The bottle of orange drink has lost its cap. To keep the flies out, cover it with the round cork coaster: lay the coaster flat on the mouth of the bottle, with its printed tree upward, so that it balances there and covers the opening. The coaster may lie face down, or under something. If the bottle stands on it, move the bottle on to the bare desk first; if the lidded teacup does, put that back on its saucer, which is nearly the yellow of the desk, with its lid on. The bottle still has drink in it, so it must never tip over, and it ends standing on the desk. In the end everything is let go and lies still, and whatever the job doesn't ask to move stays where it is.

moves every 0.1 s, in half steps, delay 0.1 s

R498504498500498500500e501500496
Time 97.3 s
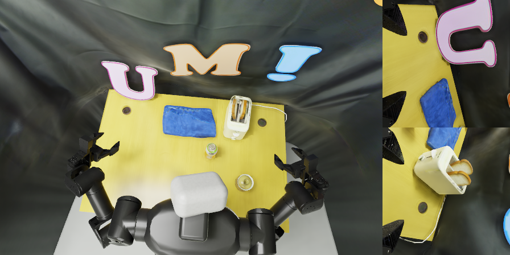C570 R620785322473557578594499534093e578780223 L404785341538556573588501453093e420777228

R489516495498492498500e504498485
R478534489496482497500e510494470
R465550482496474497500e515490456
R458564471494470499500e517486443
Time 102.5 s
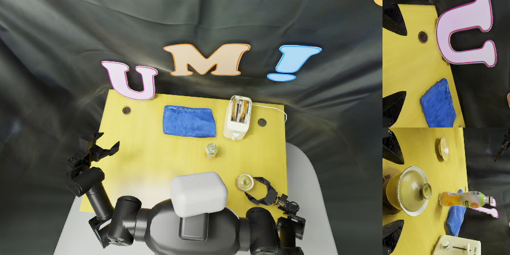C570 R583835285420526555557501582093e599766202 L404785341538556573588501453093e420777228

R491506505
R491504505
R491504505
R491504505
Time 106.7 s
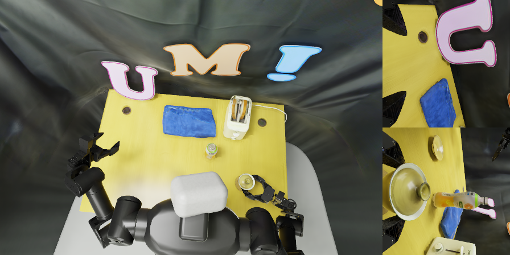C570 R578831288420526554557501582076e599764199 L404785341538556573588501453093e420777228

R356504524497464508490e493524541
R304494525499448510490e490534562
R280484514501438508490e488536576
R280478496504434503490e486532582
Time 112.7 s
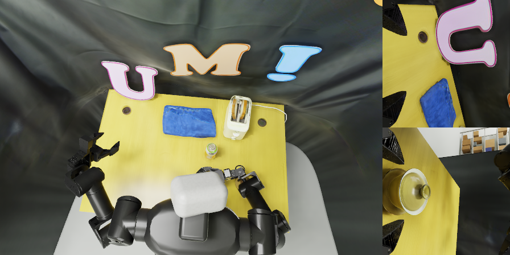C570 R510833285405526482482501598092e594775228 L404785341538556573588501453093e420777228

R523478503
R523478503
R523480503
R521480503
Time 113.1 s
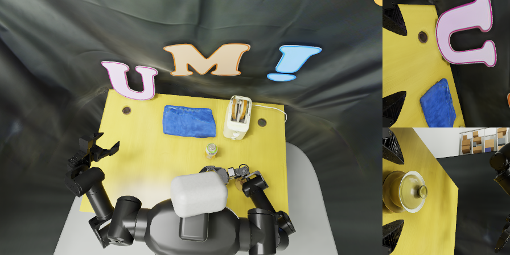C570 R514829285405526482482501598092e598773227 L404785341538556573588501453093e420777228

R518476502
R516474502
R512484500
R506496499
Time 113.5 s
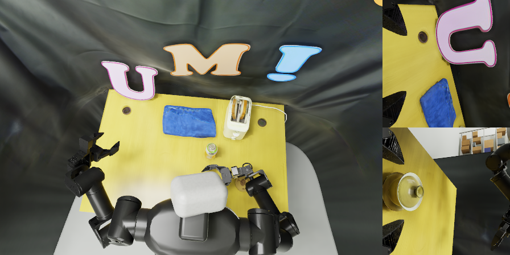C570 R517824286405526483482500598092e601771225 L404785341538556573588501453093e420777228

hold
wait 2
R504502498502498498500e502498500
R510506497509494493500e506496501
R517512494518488486500e513492504
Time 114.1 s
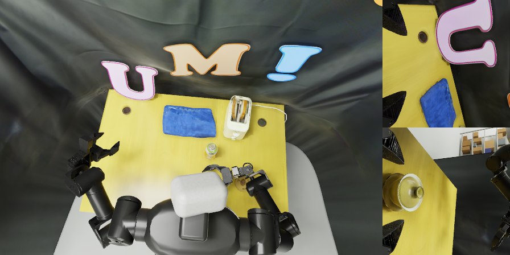C570 R518824286406527482481500598092e602770225 L404785341538556573588501453093e420777228

R525518493528482480500e519488506
R535524493535476475500e523484509
R545528492540472469500e528480511
R556530493544466466500e532478510
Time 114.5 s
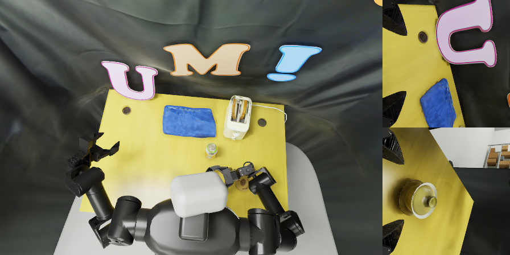C570 R524829283415547476465484592092e606768227 L404785341538556573588501453093e420777228

R568532495548460464500e532476512
R579534502548458462500e532474512
R590532509545456460500e532470512
R597528514545456458500e532470512
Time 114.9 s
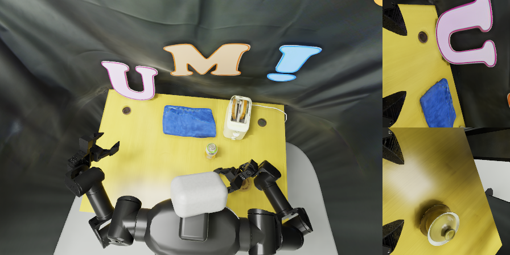C570 R539837282439575475434470569092e612763229 L404785341538556573588501453093e420777228

R603522519543456458500e532468510
R604516523537456459500e530468510
R605508529533458459500e526470513
R597502530528462464500e523474509
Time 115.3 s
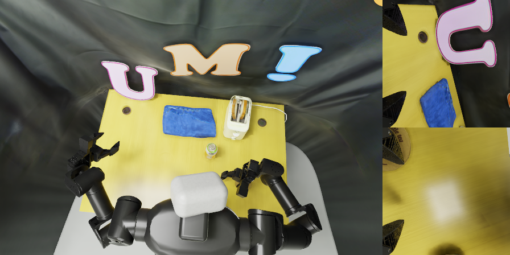C570 R561842285473595486409479535092e618757231 L404785341538556573588501453093e420777228

R586496529522468467500e519476508
R572492529519474471500e515480506
R553492521514480480500e512484502
R532496512509488489500e508490499
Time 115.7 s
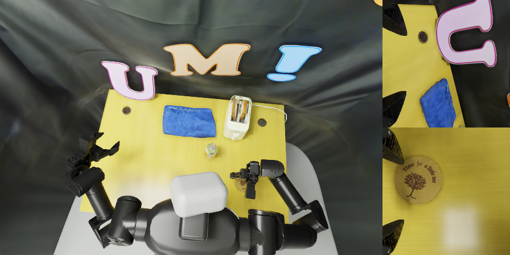C570 R578842291497600497401497512092e621752233 L404785341538556573588501453093e420777228

R513498506503496496500e504496499
hold
hold
hold
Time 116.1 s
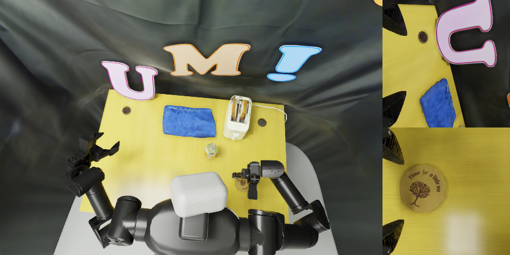C570 R581842292500600500400500509092e622751233 L404785341538556573588501453093e420777228

hold
R502510500
R504520498
R504516498
R501516496
R501520496
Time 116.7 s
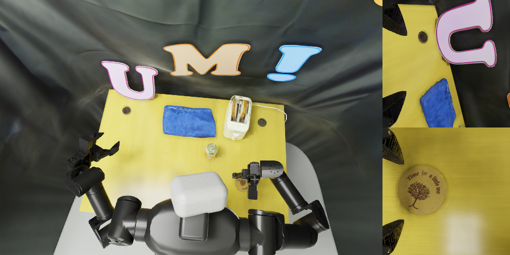C570 R582844292500600500400500509092e622752233 L404785341538556573588501453093e420777228

R501522496
R503518496
R501514496
R500512498
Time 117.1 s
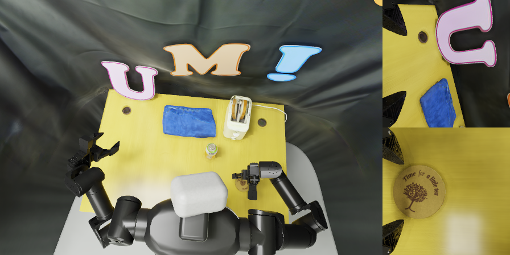C570 R582848292500600500400500509092e621753232 L404785341538556573588501453093e420777228

R498510498
R500506498
R500504500500500500494
R500502500500500500494
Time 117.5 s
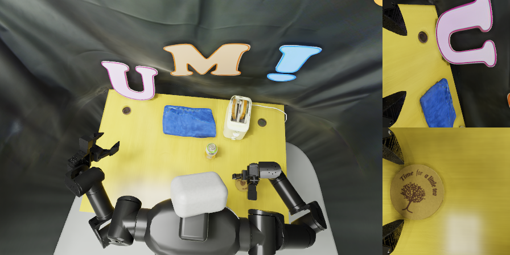C570 R582849292500600500400500509092e620753232 L404785341538556573588501453093e420777228

R498502498500500500488
R498502498500500500488
R498500500500500500488
R498502498500500500488
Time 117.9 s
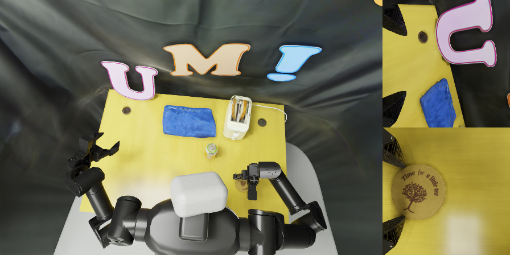C570 R583849292501600500400501509083e620753232 L404785341538556573588501453093e420777228

R498502498500500500494
R498502498500500500488
R498502498500500500494
R498502496500500500494
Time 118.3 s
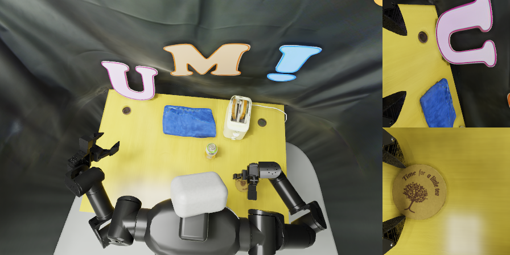C570 R583849292501600500400501509082e621753232 L404785341538556573588501453093e420777228

R499490496500500500494
R499478496498500502504
R502482500
R504480503502500498504
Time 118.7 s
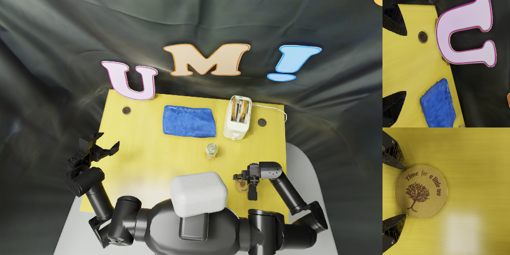C570 R582847291500600499400500509077e621753232 L404785341538556573588501453093e420777228

R500472502502500498504
R500500500
R500500500500500500504
R499496496498500500504
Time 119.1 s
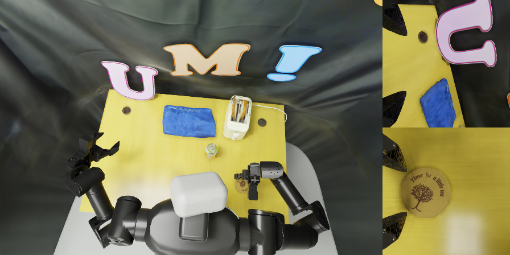C570 R582845291500600500400500509071e622751232 L404785341538556573588501453093e420777228

R500494500
R502498502500500500504
hold
R502498502502500500504
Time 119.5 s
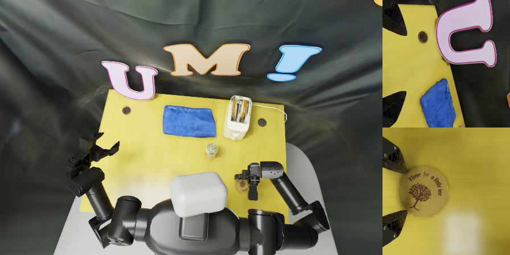C570 R582844291500600499400500509064e622751232 L404785341538556573588501453093e420777228

R502498502500500500504
hold
R500500502500500500504
hold
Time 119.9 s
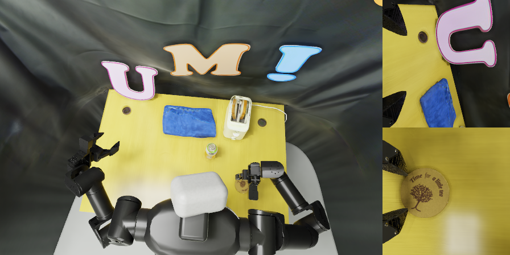C570 R582844291500600500400500509058e622751232 L404785341538556573588501453093e420777228

R498500498500500500504
R498500498500500500504
hold
R500500500500500500504
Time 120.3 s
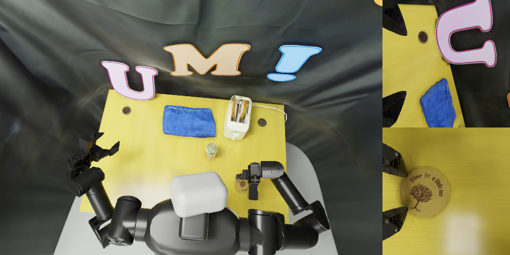C570 R582844291500600500400500508051e622751232 L404785341538556573588501453093e420777228

hold
R500500500500500500504
R500500500500500500504
hold
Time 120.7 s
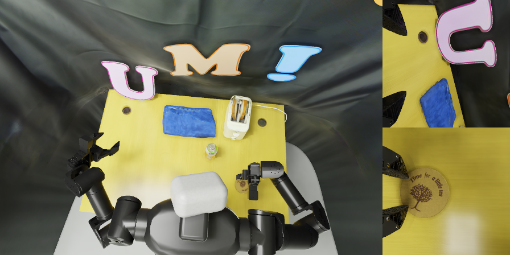C570 R582844291500600500400500508045e622751232 L404785341538556573588501453093e420777228

R500500500500500500504
hold
R500500500500500500504
R500500500500500500504
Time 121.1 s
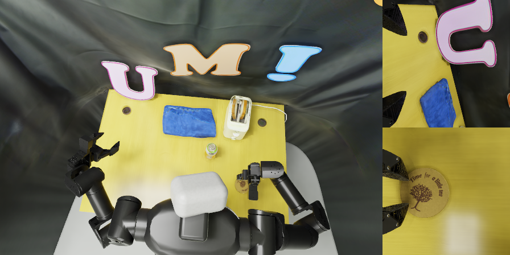C570 R582844291500600500400500508039e622751232 L404785341538556573588501453093e420777228

hold
R500500500500500500504
hold
R500500500500500500504
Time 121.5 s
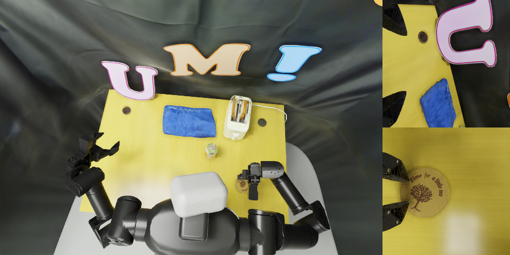C570 R582844291500600500400500508033e622751232 L404785341538556573588501453093e420777228

R500500500500500500504
hold
R500500500500500500504
hold
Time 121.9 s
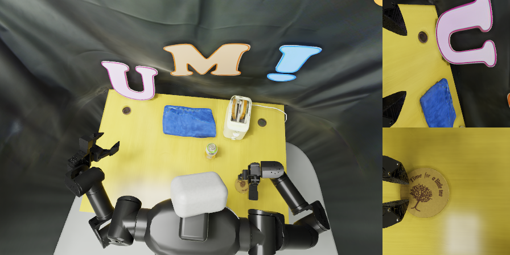C570 R582844291500600500400500508026e622751232 L404785341538556573588501453093e420777228

R500500500500500500504
R500500500500500500504
hold
R500500500500500500504
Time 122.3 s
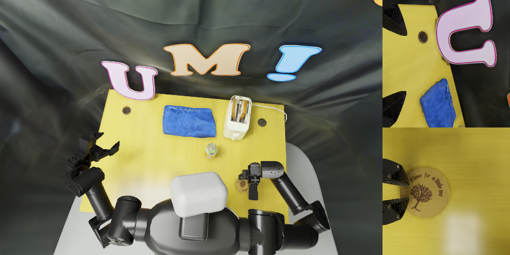C570 R582844291500600500400500508020e622751232 L404785341538556573588501453093e420777228

hold
R500500500500500500504
R500500500500500500504
hold
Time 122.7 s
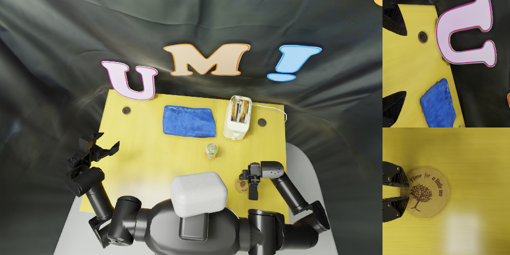C570 R582844291500600500400500508014e622751232 L404785341538556573588501453093e420777228

R500500500500500500504
hold
R500500500500500500504
R500500500500500500504
